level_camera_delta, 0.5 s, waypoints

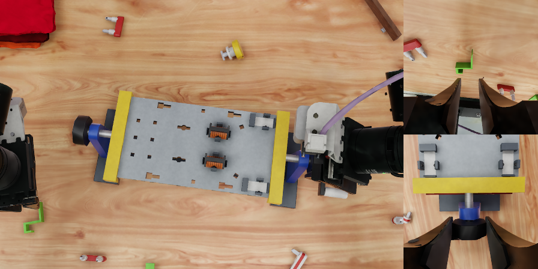R 160 639 120, -70 71 10, 13 -1 99, 44. L -279 687 65, -3 100 2, 99 3 16, 24. Camera 755, 0 97 24, 100 0 0

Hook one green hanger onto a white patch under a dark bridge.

R500500500500500500456 L500519495500501498499
